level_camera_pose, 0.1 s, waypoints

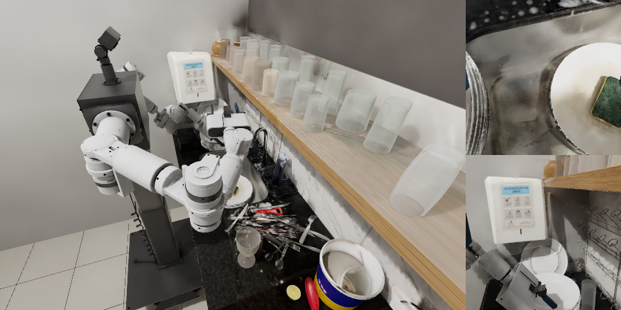R -36 384 855, -15 -11 98, 99 2 15, 93. L -65 747 1153, 67 74 4, 6 -1 -100, 94. Camera 1083, 0 60 80, 100 0 0
R491596464485489598599502515093 L484687538567574504506499400094

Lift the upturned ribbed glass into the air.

R486595468482489598598500518094 L484687538567574503504500400094
